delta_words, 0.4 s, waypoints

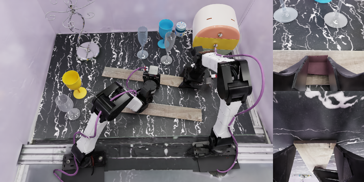R 225 950 568, -17 99 3, -19 0 -98, 69. L 67 929 597, 22 15 96, 98 -5 -22, 36. Camera 962, -3 88 47, 100 3 0

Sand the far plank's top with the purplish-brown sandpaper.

R right 3 down 30 near 4 tipnear 1 tipright 2 close 18 L right 48 down 23 near 18 tipnear 4 cw 11 tipleft 2 close 36
